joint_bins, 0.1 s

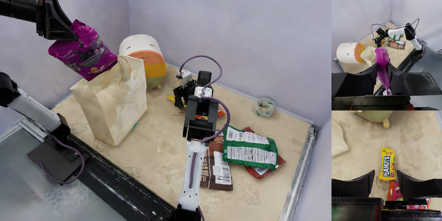R joints 24 140 111 -18 -39 -34, 502 23 50, 21 79 -58, 96 -27 -2, 71. L joints -22 69 137 -87 21 8, 148 189 511, 68 -65 -34, -69 -72 0, 29. Camera -184 -364 819, 56 39 -73, 58 -82 0

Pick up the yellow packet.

128 130 128 131 128 128 207 115 124 121 128 113 126 0
